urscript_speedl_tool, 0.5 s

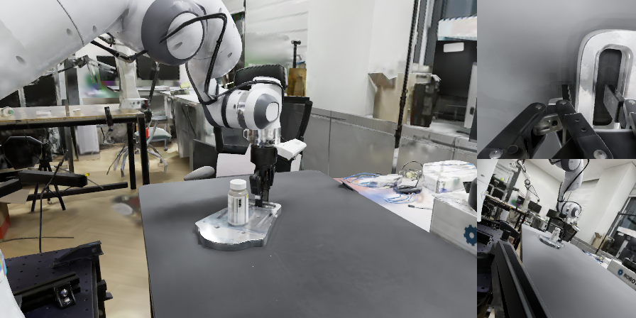R 68 392 1021, -1 100 0, -43 -1 -90, 41. Camera 417, 0 25 97, 100 0 0

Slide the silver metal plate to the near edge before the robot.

speedl(in_tool([0.001, -0.001, 0.000, 0.00, 0.00, 0.00]), a=5)
rq_move(136)
